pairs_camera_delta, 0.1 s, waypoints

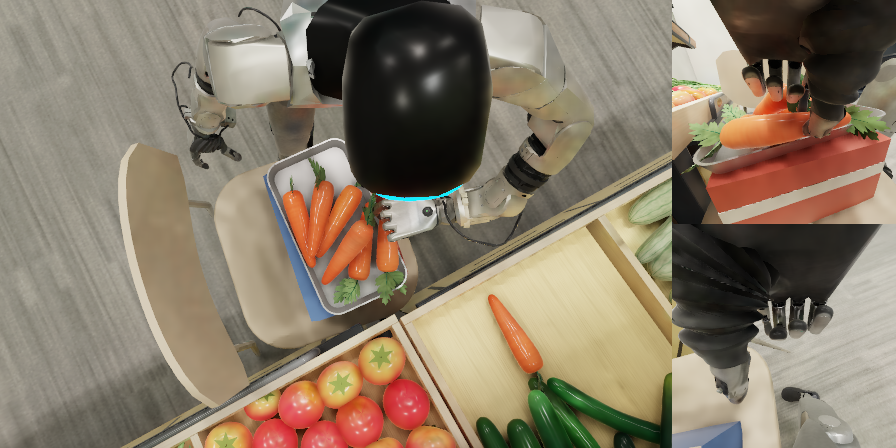R -230 -138 1037, 57 33 75, 82 -16 -56, 72, tips -17 -65 142, -16 -158 135, 5 -90 98, 16 -93 90, 31 -98 80. L 97 -16 917, -31 8 95, -93 17 -31, 20, tips -12 92 134, -14 125 132, -3 95 93, 11 100 86, 25 101 78. Camera 1159, 0 -11 -99

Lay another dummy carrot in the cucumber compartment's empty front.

R: position x=+0 y=+0 z=+0 | L: position x=-3 y=+4 z=-10 rotation rx=-0.8 ry=-1.1 rz=-0.3 grip=-10 thumb thumb_x=+0 thumb_y=+0 thumb_z=+0
